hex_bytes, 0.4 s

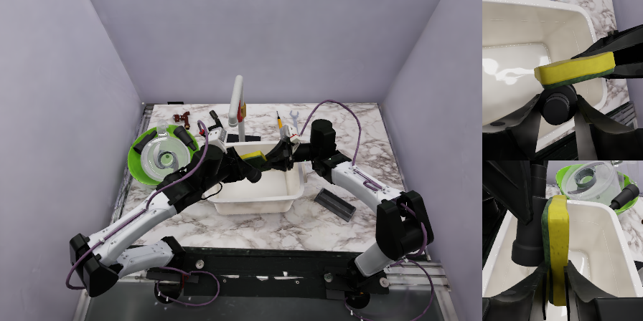R 54 725 450, -100 8 -4, -5 -7 100, 13. L -14 709 420, 54 44 72, 77 -60 -22, 36. Camera 974, -2 85 53, 100 3 0

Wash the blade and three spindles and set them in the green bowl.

7E18077E88047FE809FFF800800800800800800FFF
